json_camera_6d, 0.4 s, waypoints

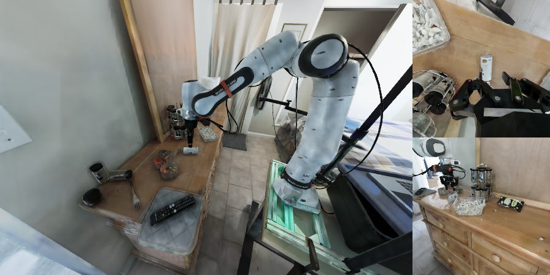R -94 33 731, -6 85 52, 7 53 -85, 59. Camera 801, 4 -84 -54
{"arm": {"position": [-0.094, 0.033, 0.731], "rotation": [0.996, 0.017, 0.088, 0.066, 0.528, -0.847], "gripper": 0.059}}

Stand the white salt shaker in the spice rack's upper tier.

{"arm": {"position": [-0.084, 0.035, 0.741], "rotation": [0.997, 0.003, 0.079, 0.065, 0.540, -0.839], "gripper": 0.058}}
